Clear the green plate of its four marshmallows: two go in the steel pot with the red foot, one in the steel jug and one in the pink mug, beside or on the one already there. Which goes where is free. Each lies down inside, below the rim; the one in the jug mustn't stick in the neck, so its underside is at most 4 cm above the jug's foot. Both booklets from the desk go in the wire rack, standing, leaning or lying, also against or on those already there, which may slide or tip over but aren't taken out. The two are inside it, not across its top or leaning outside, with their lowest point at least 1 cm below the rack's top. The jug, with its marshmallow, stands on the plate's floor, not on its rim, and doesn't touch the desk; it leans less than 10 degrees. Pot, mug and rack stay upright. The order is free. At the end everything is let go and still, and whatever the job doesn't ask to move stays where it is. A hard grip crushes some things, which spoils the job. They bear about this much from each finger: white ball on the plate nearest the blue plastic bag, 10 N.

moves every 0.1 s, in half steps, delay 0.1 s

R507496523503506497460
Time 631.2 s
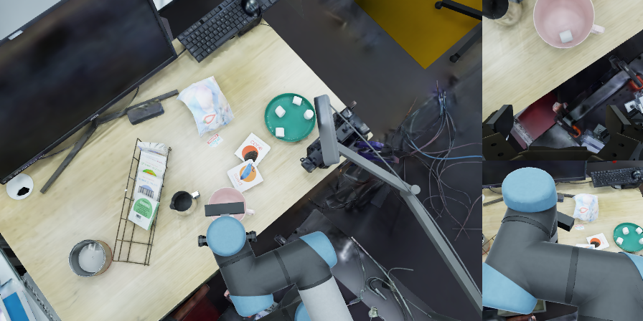C577 R497767252499600500600501509085

R514492544507510496460
R523518580512518495460
R529550596515522493470
R534576610516526491486
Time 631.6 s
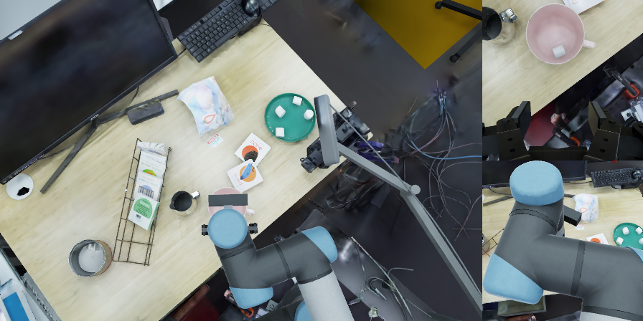C577 R499768261501600506600499502050

R535576609518526490495
R538576609518526490500
R540574608518526490500
R540574608518526490500
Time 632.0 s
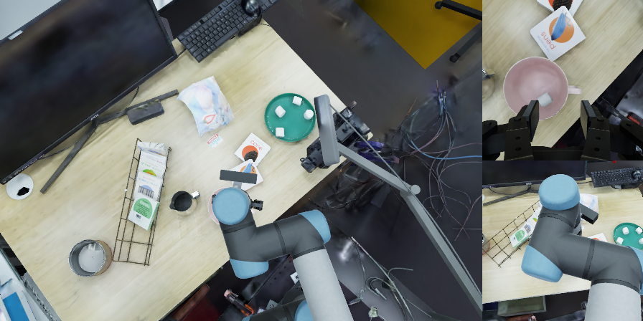C577 R506781282508598517599494485040

R540570608519526492500
R541570607521526490500
R541570607521526490500
R541570607519526489500
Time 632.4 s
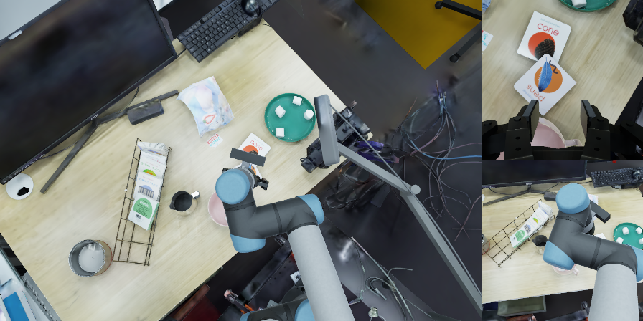C577 R512793302517595528595492469040

R542568608519526492500
R544566610519526492500
R544566613518526493500
R543564616516526494500
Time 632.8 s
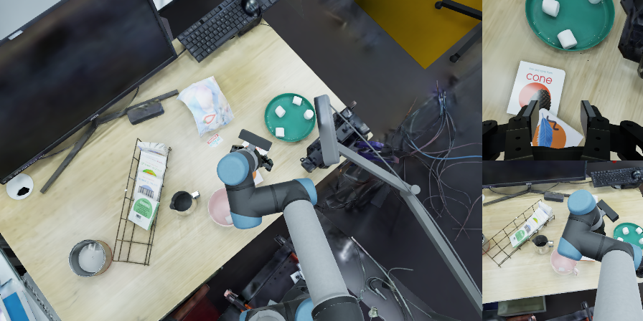C577 R520804322527589536588492453040

R545562617516526494500
R546558619513524497500
R544558620512522498500
R542554611510520499500
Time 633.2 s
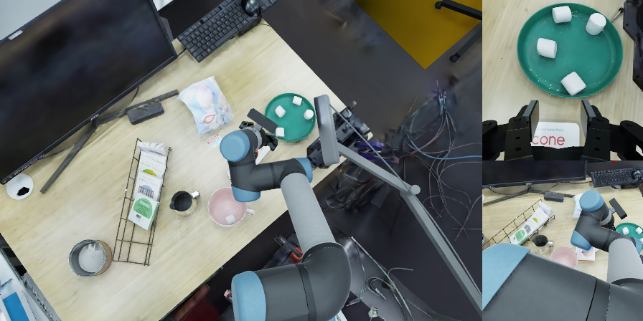C577 R527814343536584540579495439040

R540554600510518499500
R535550575506514500500
R531548558504508502500
R518530527
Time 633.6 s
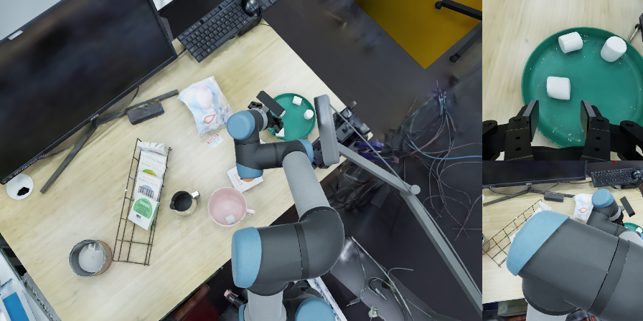C577 R534823361540582541573499431040

R509516511
R502504499
R502504499
R502504496
R502504496
R502504499
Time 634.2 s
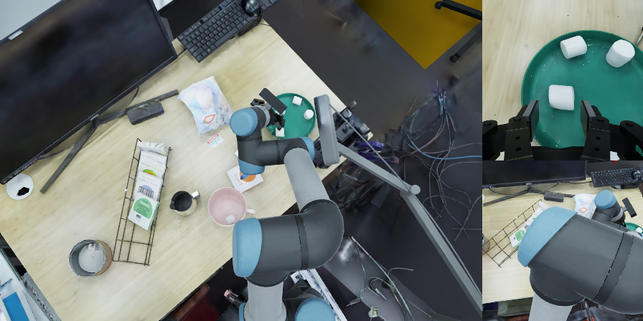C577 R535826363540582541572500431040

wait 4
R507512502497490503500
R514524504494480505500
R520542514494482505500
R522554523497492503500
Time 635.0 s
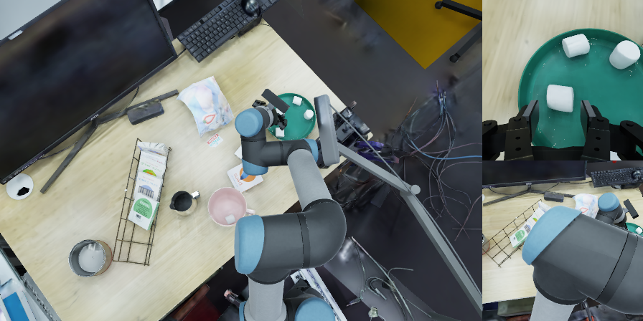C577 R537829364534584542578500437040

R518548521
R514534517
R506514508
R502506506
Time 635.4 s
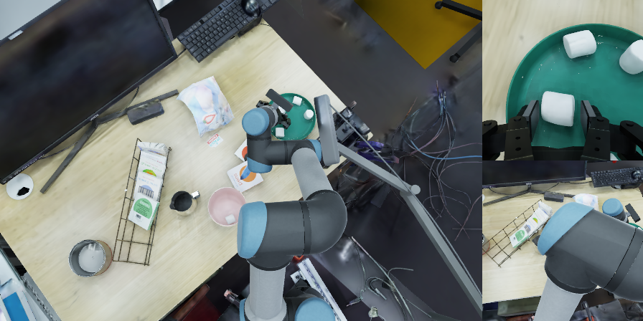C577 R540836367534584541578499437040

hold
hold
R498500501501500502483
R498498501501500502483
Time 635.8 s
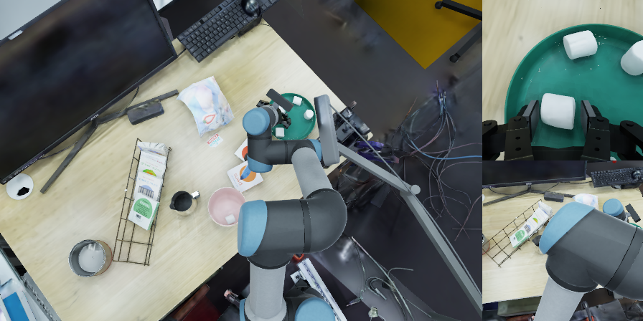C577 R540836367534584542578500437040

R500498500500500500483
hold
R494470492
R484444485
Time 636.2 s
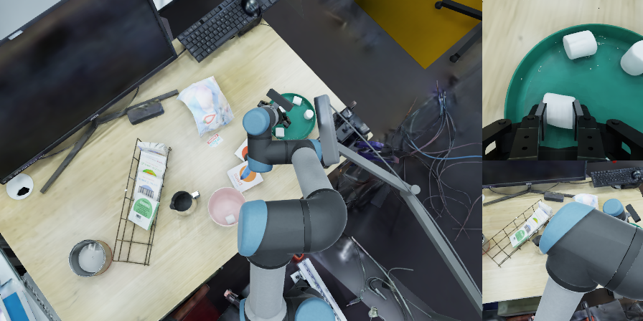C577 R540836367534584541578500437023

R451436452500502503500
R425450427500504506500
R418466420500504506500
R430474433
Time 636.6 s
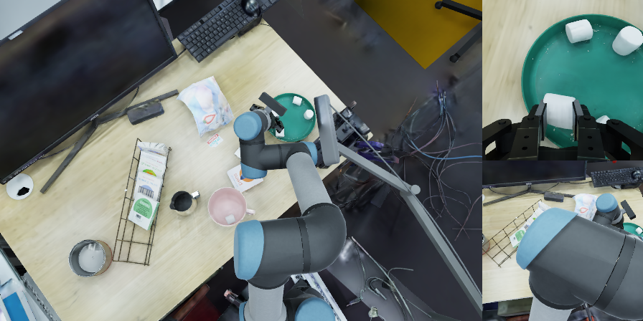C577 R529826356532585541577501436023

R462486462
R482492482
R500496497
hold
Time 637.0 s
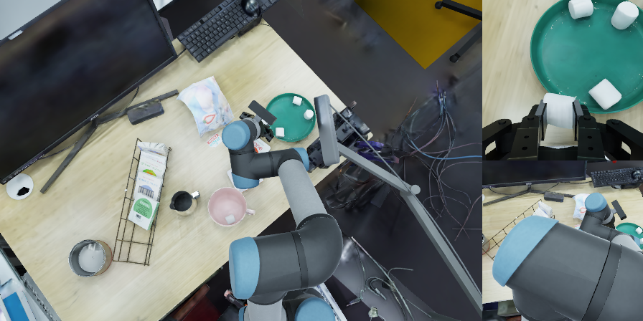C577 R525825352532586540577502436023

R499496498
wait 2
R475494474500502503500
R447490448498502504500
R413484416497504505500
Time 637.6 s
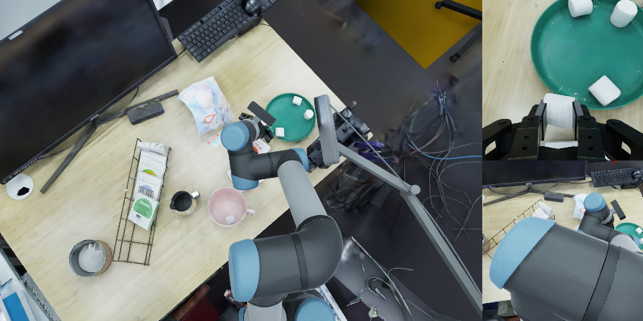C577 R522824349532586540576502435023

R398480408495504507500
R387478402495506510500
R387476402495506510500
R386476403495508510500
